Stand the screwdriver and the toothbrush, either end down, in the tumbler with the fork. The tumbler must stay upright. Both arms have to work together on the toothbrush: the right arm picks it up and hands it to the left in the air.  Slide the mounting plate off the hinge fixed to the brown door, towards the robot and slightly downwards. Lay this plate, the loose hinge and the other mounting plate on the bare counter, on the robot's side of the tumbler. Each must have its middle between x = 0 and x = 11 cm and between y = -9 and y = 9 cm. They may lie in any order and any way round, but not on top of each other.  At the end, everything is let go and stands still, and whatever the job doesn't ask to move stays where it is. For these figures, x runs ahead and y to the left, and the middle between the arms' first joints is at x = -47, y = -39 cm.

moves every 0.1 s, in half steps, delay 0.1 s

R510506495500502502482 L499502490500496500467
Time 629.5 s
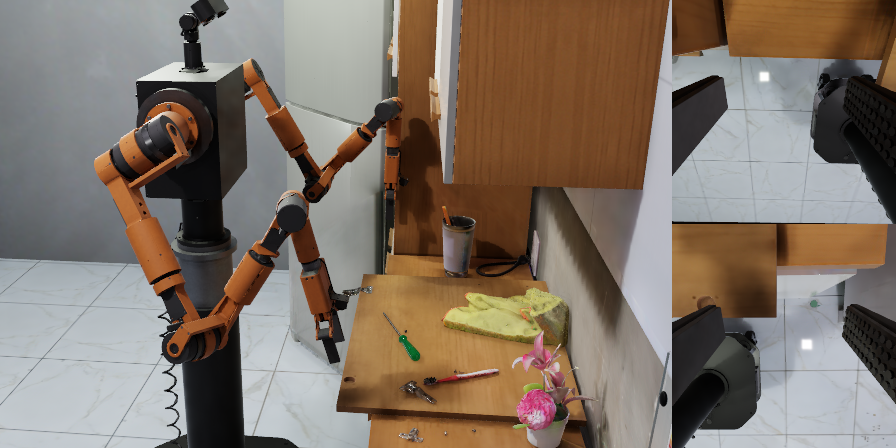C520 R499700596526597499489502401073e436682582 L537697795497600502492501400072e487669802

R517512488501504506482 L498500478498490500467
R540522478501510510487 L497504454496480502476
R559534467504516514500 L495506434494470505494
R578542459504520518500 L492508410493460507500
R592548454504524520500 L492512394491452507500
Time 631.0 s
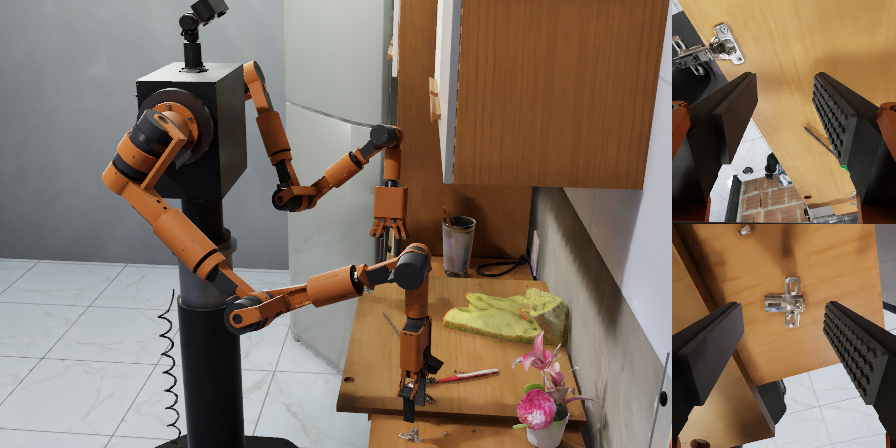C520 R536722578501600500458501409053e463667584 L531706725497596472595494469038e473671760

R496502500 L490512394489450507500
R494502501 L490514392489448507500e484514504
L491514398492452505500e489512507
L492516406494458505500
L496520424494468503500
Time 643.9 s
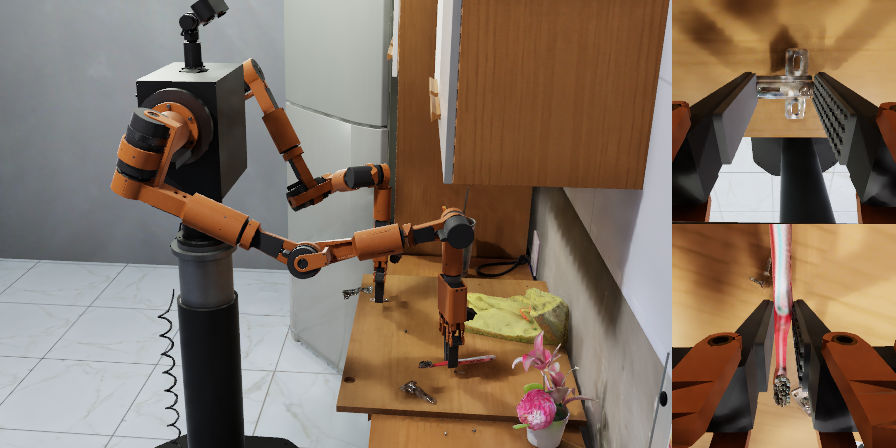C520 R560718627504600502512501401012e482652611 L527720712500600500489500401038e489665775

R466488578505550506490 L530498607504500500490
R466492576507554505490e484516560 L533500615
R468494574507554505490e482514560 L535502619504498500490
R468494574507554507490 L533500619506498499490
R472494572507554505490 L533500619
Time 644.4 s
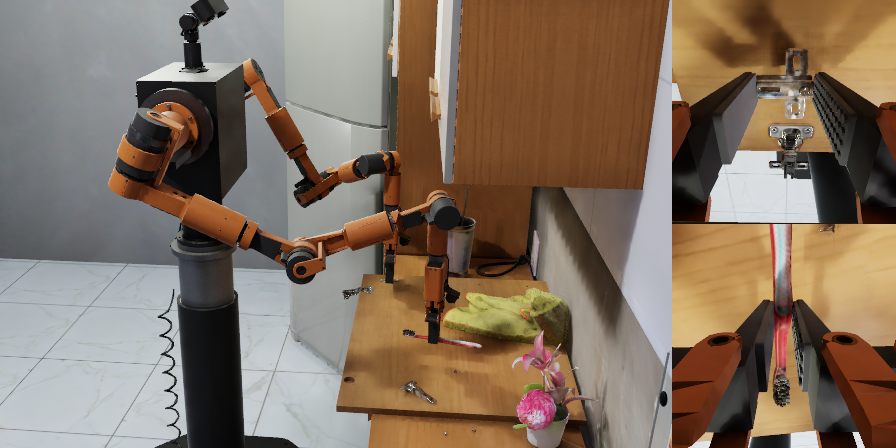C520 R552716647500600506460506408012e479656624 L535720743500600504490504401038e491666796

R471494570507554505490 L533502619504500500490
R469494568507554505490 L531504621
R471494568507554505490 L529504620
R471494568507554505490 L527506620
R471494570507554505490 L525508620
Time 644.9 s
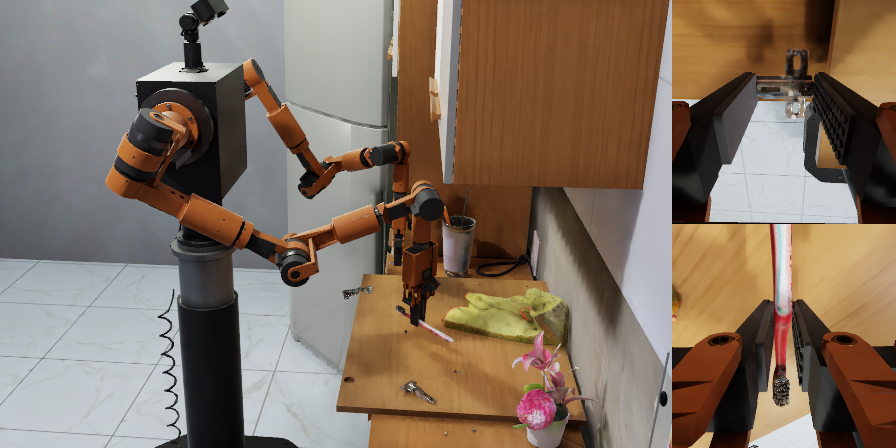C520 R545714662501599512422508438012e474659635 L543721771500600506489506401038e490665816

R469494570507554505490 L525508614
R469494570507554505490e475512533 L524510608e478492561
R470494572507554505490e477512529 L519522580e480500538
R470494572507552505490 L514534555
R468492574507552505490 L511540529
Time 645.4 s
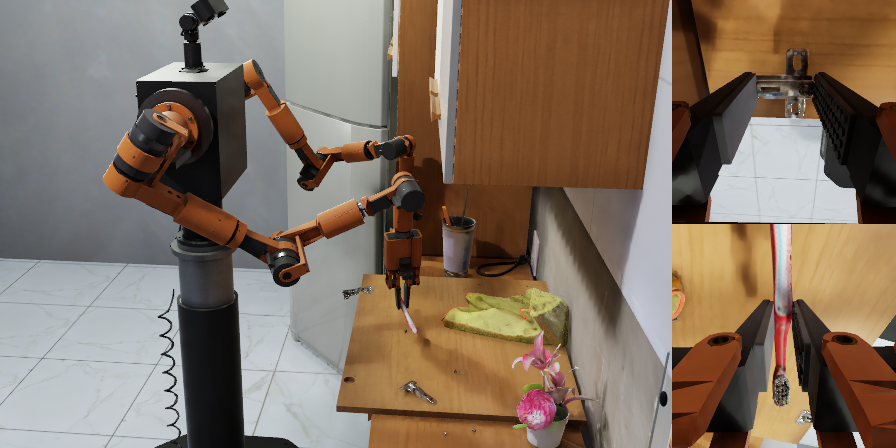C520 R536712682504598518400505492012e466662646 L549726798500600505489505401037e486663831

R468492574505550506490 L507544513
R473494565505540506490e480506522 L505536506
R478496555504532504490e489508505 L502528502
R485498532502520502490 L500514498500500498514
R490498521502512500490 L500504498500500500513
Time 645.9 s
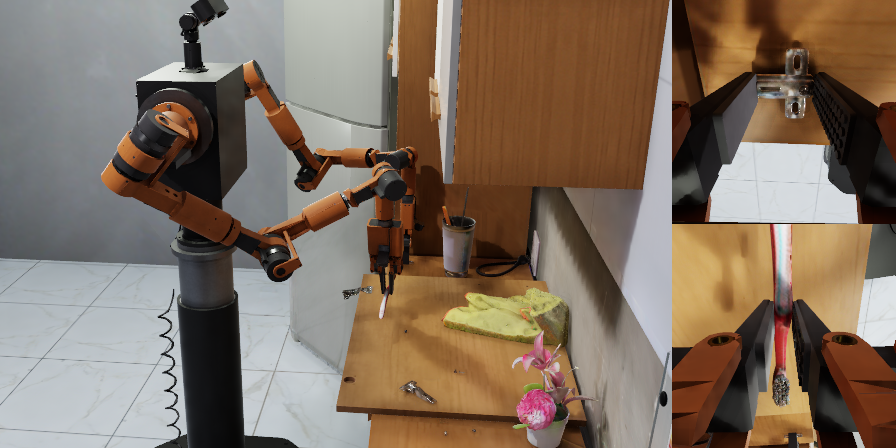C520 R530711697506598520404501526012e460663654 L550734800500600506490506401038e484664832

R495498511500506500490e503504492 L500500500500500500511
Re508502485
R504500498
hold
hold
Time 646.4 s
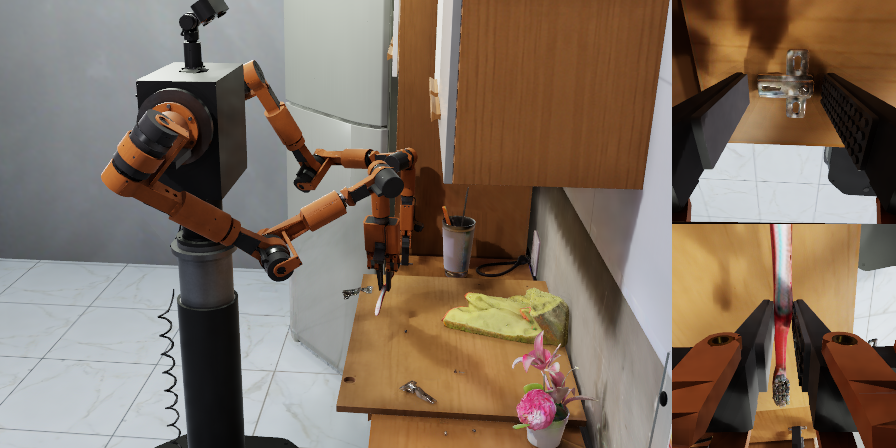C520 R529710700507598520405501530012e460663654 L550734800500600506490506401048e484664832

hold
L498488500
L498474500
L493448495500496500500
L491426487498492502500
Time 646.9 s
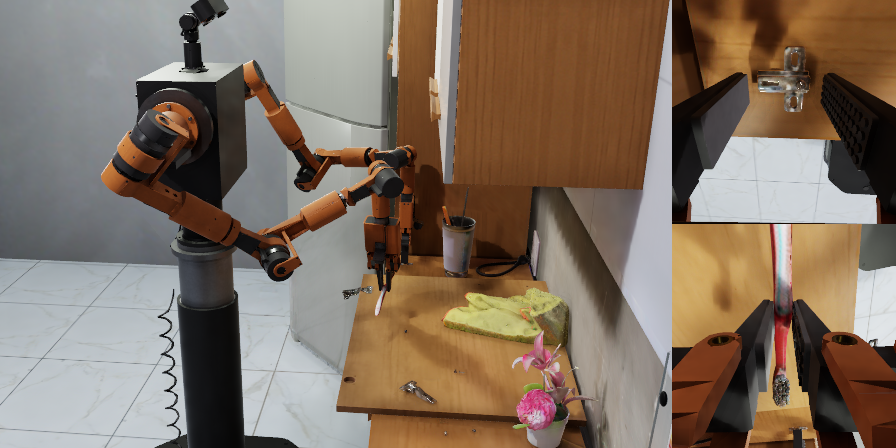C520 R529710700507598520405501530012e460663654 L549730799500600506490506401048e484664832

L489432459496480504493
L487440433494466505493
L484454407492458505494
L485464397493450507500
L484466393491448509500
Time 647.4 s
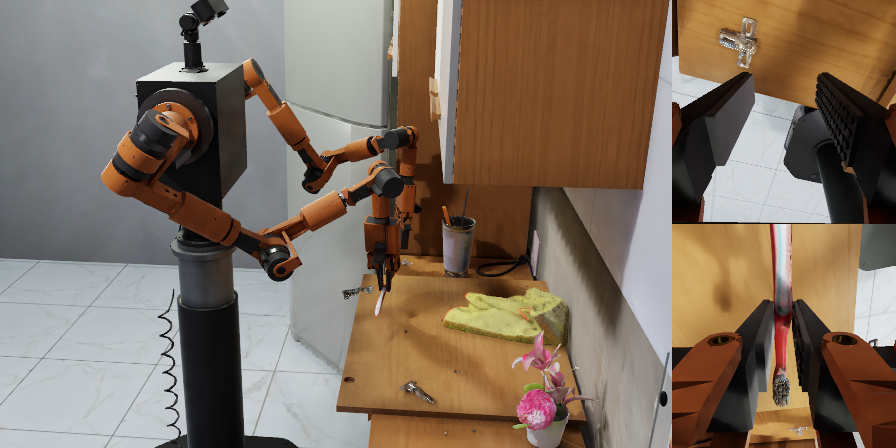C520 R529710700507598520405501530012e460663654 L545715784495600501521502402041e490663820

L484466395491448509500
L484468395491448509500e502510393
L485468399491450507500e496508394
L483468397493450507500
L483468397493448509500
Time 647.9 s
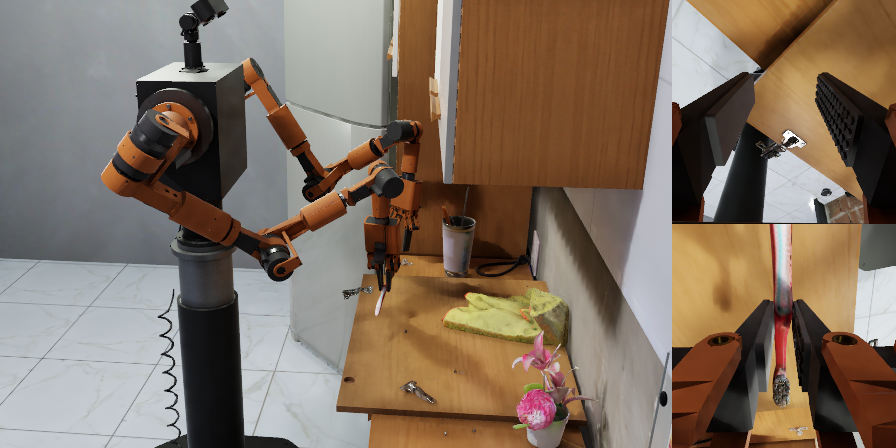C520 R529710699507598520405501530012e460663654 L541706756489599489566498425041e492665794

L484466393491448509500
L482466393491450507500
L481474397492458505500e487494439
L479480398494466505500e489494451
L479490414496480502500
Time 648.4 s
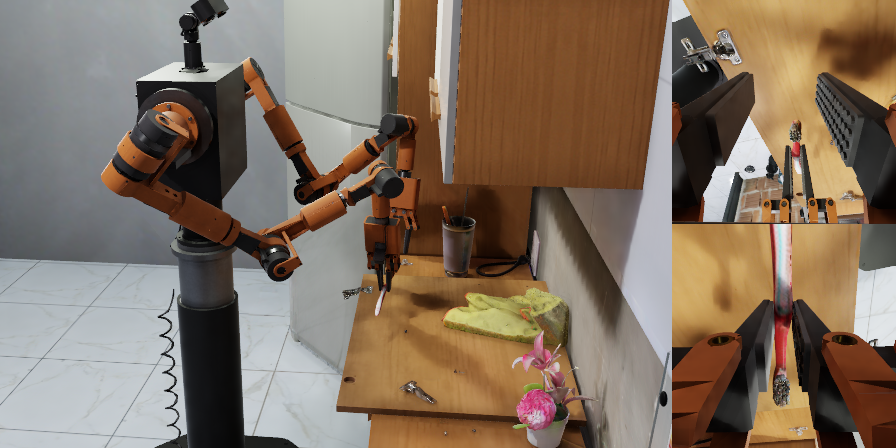C520 R529710699507598520405501530012e460663654 L537698729490597477593501463041e489664773

L480496426498490502500
L485500451e504496498
L491500469e514498521
L497502490
hold
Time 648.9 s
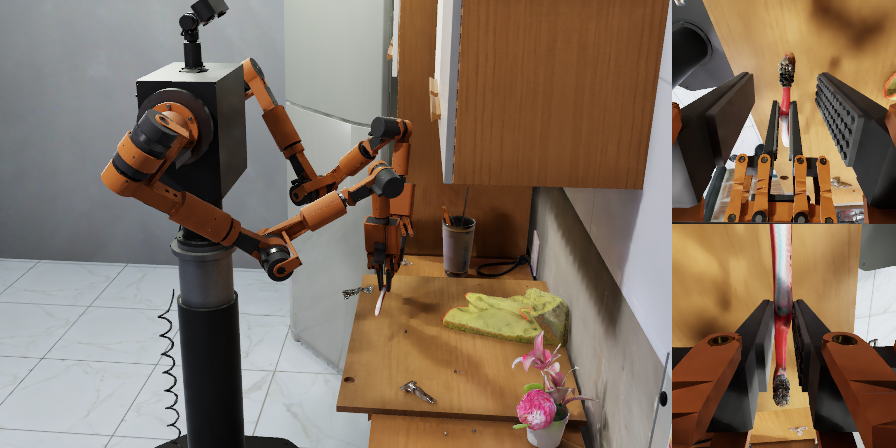C520 R529710699507598520405501530012e460663654 L532697714491596475595502470041e488663768

hold
hold
L500514498500500500491
L500526496500500500491
L498542496500500500494e500514538
L498552496e503516546
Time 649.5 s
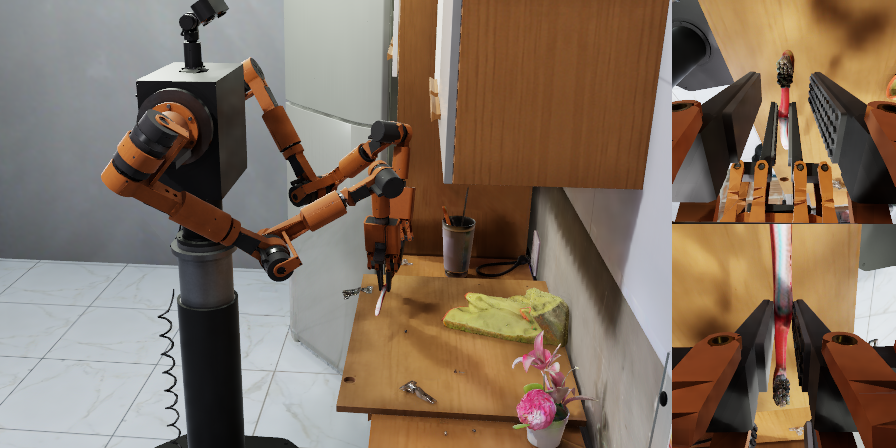C520 R529710699507598520405501530012e460663654 L533702713491596475596501471032e488664770

L498544500
L500532498
L500516498500502500468
L498504500500502500468e515496531
L500500500500500500479e515494529
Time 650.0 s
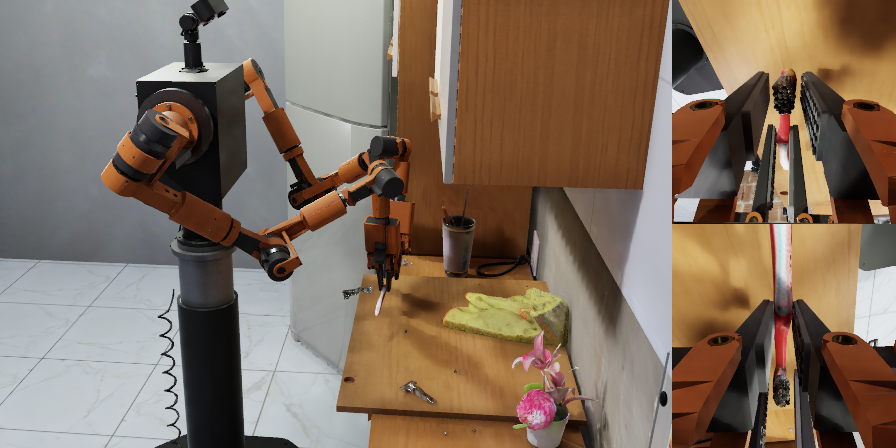C520 R528711699507598520405500530012e460663654 L532709712491596475595501470012e488667775

L500500502500500500488
L500500500500500500488
L500500500500500500488
hold
hold
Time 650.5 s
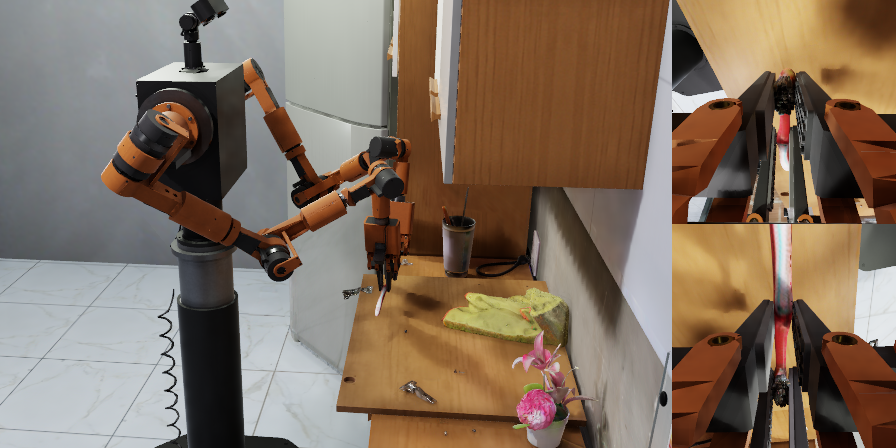C520 R529711699507598520405501530012e460663654 L532709713491596475595501469012e490666778

R500500500500500500527
R500500500500500500527
R500500500500500500524
R500500500500500500506e517506468 Le515492523
R498486498e524502461 Le517492526
R501476490
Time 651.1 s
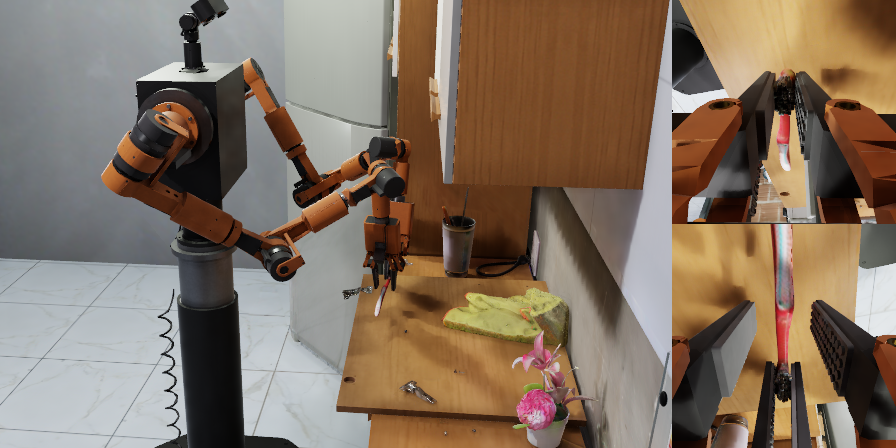C520 R529710699507598520405500531037e463663651 L532710713491597476595502470012e491665781

R498460484500498500500 L503496512
R497450476500496500500 L507494523
R505472449498486500507e534496444 L520478538507502493490e526482537
R510496428496476498507e536504422 L531462547513504487490e536468536
R515512400492470499506 L545442541525506475490
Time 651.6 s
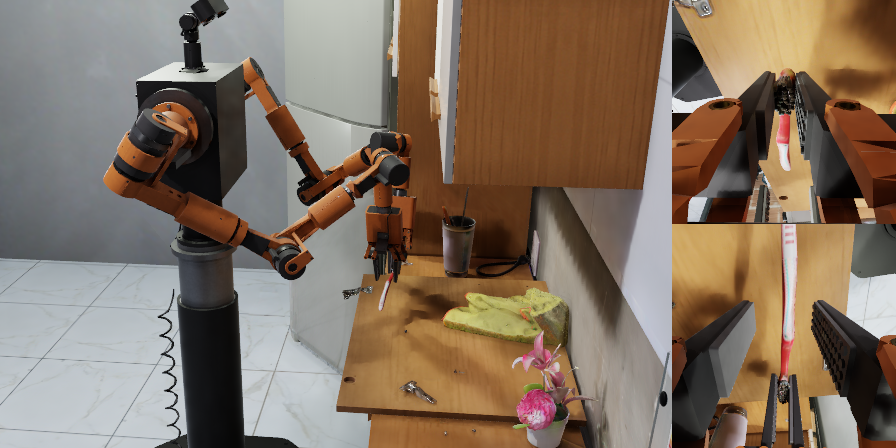C520 R530702691506598520403501523040e468662643 L536706718494597478595499469012e494662783

R516516386492464499500 L554428534535508466490
R517518379492464499500 L557418528538512460490
R517518377492464501500 L558420530540512459490
R517518377492462501500 L558420530540512461490
R517516377492462499500 L558420532540512461490
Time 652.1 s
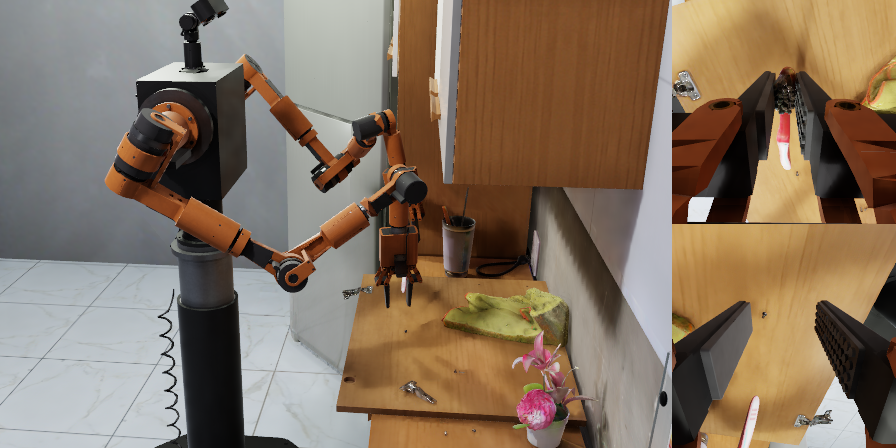C520 R535706658502599513402504483042e473663620 L551684728529595513587479455012e505647779

R517516377492462499500 L554422534542512463490e517458474
R517518377490462499500 L552424535542512465490e509470471
R517518377490464499500e499492432 L548426531543512467490
R517516377492464499500e497492436 L548428535545514469490
R516516386494466501500 L544432537547514473490e483522478
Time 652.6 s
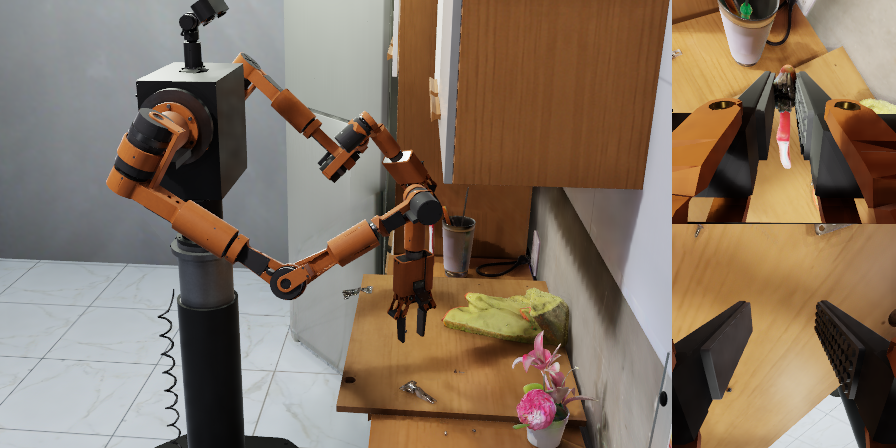C520 R540710630500600505414503449042e475661602 L563665736557573538574476437012e508639773

R513518394494470501500 L538438536548512475490e469546477
R509522417494478499500 L535444544548514475490
R507528437496484500500 L538446552548516475490
R502528464498490502500 L538462574540514480490
R496524486e492510503 L534480591529514485490
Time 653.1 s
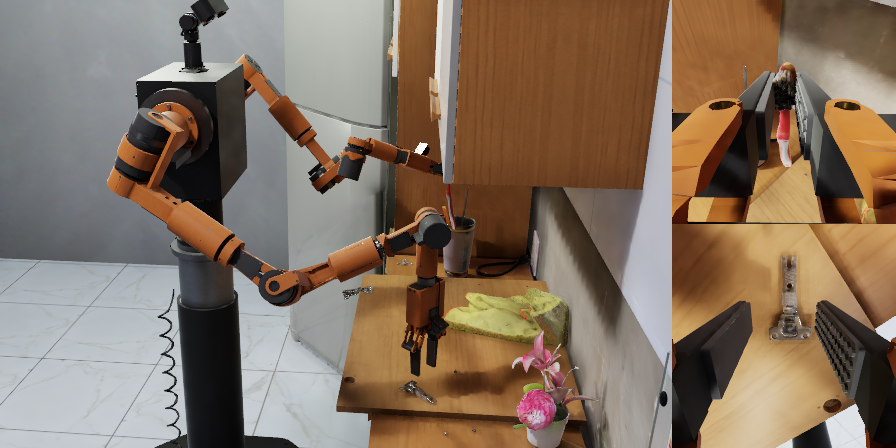C520 R544717606500600500428500430042e473660590 L574647751576533555560495420012e502650776

R498514496e493510509 L525498584517512492490e486544596
R496506498 L518510574508510497490e481542583
L513512547502508500490
L511510527500506500490
L509506509e487516513
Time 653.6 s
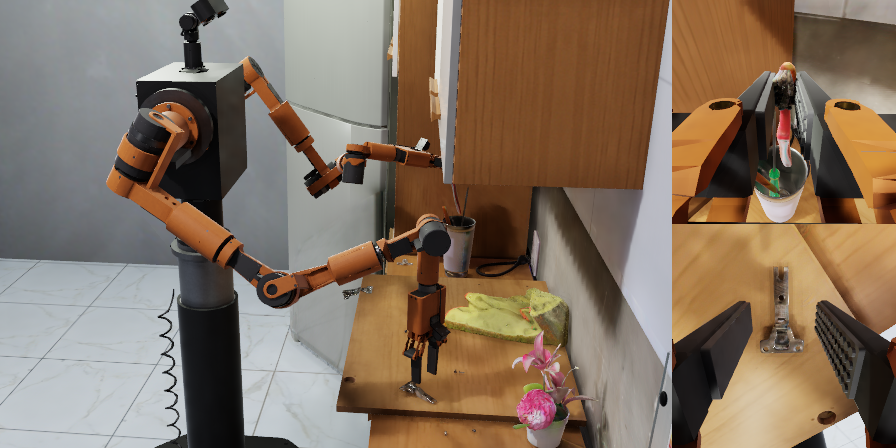C520 R544718605500600499429500430042e472661590 L577647768581526552555499416012e499659792

L506504499e488514501
L503506494
L505504493
L505502493
L505502493
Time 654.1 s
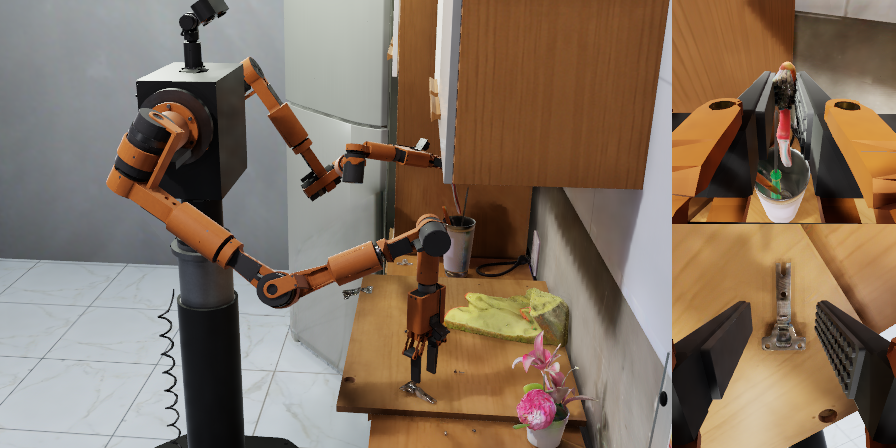C520 R544718606500600500429500430042e472661590 L577648769581527553555499416012e497661793

L504502496
hold
hold
hold
hold
R500512500500500498487 L504512502500500502490
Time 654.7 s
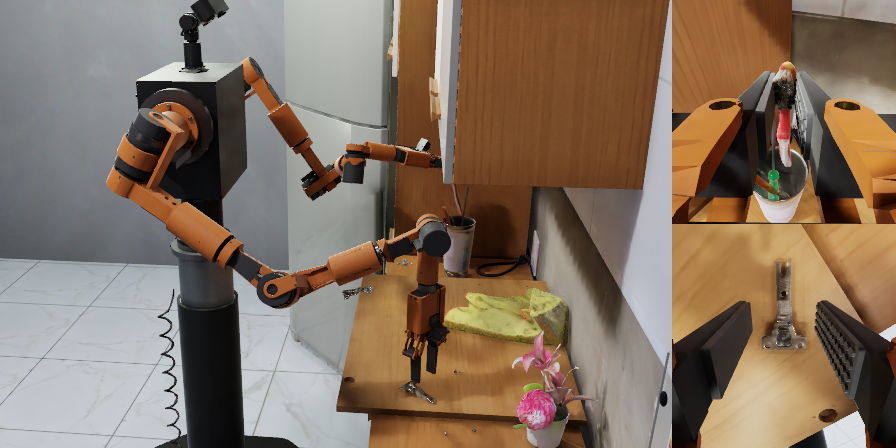C520 R544718606500600500429500430042e472661590 L578648769581526552554499416012e497661793

R500526500500500498487 L506522503498500504490
R496540500500500500491 L513548505497500510490e466534488
R498546500 L519570508496500515490e456546483
R498542500 L519584508492500515490
R498532502 L521586510494500517490
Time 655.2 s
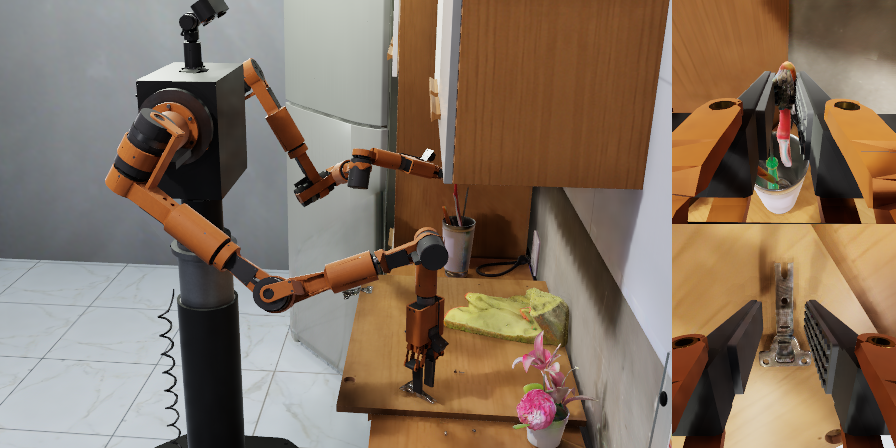C520 R544727606501600500428501430028e470663590 L582661770579535550553501415012e491667792

R498516500498498500480 L521584508496500517490
R498504500498498500480 L519580508496500515490e473522489
R500500500500500500487e497506510 L512566503499500510490e472524483
Re497506510 L504554496
L501542492504500502490
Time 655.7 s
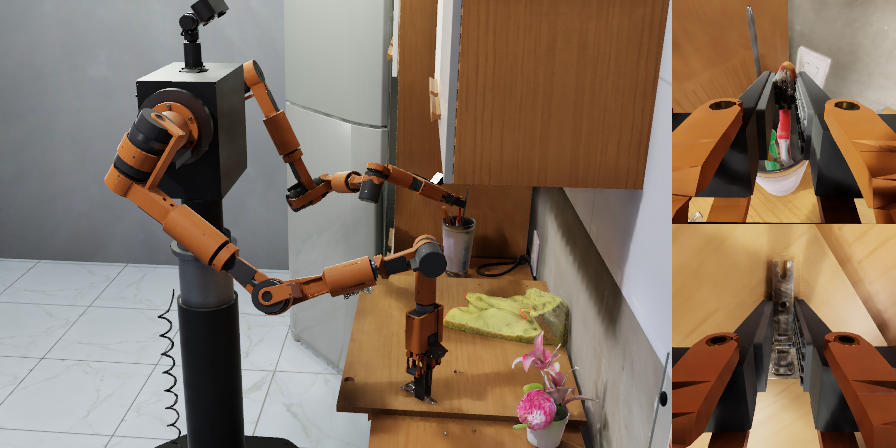C520 R544729606501600499429500430013e469665591 L586679771575545549553504415012e486671791

L497538490508500501490
L497530490508500499490
R500500500500500500504 L499524492
L500512496502500500517e487508487
L500502498502500500517e489508487
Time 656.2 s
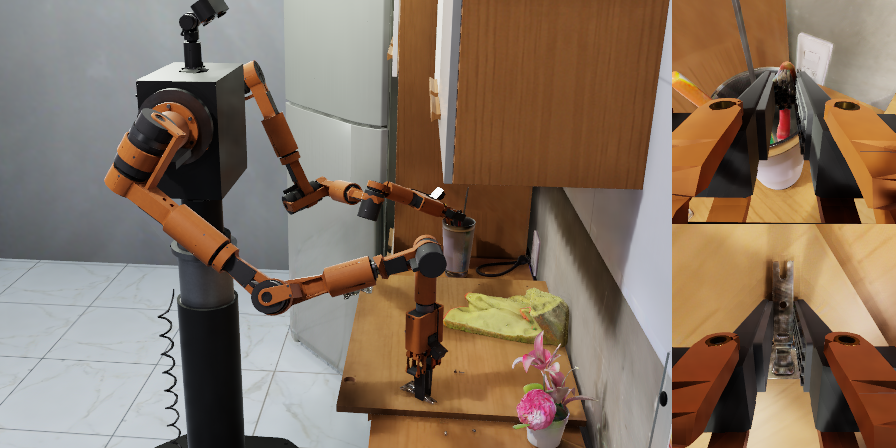C520 R544729606501600499429500430013e469665592 L586687769575542551553509416013e484673789

L498500500500500500516
L500500500500500500505
hold
hold
hold
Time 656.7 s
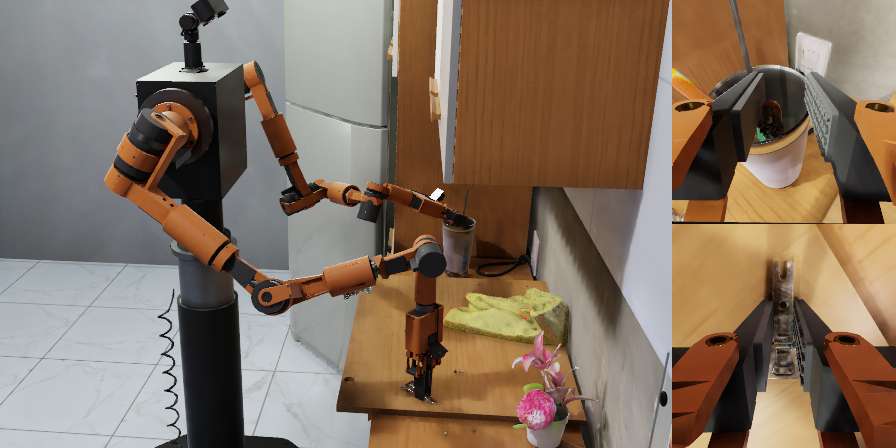C520 R544729606501600499429500430013e469665592 L585687769575542552553509416027e482674787

R500486500 L491490495
R500474500 L483480490
R499458512500498498500 L469462477
R497446526500494498500 L458450466496500502500
R490462559500486500500 L463464456482502516500
